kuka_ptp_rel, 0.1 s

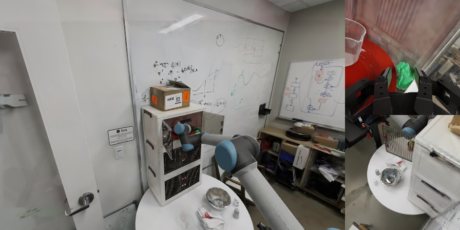R joints -182 -33 53 -160 -145 9, 895 -94 619, 42 -83 -36, -74 -55 39, 41. Camera 33 616 1107, 83 -47 -31, -50 -87 -1

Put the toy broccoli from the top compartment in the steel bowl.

PTP_REL {A1 -0.14, A2 0.30, A3 -0.36, A4 -0.06, A5 0.11, A6 -0.15}
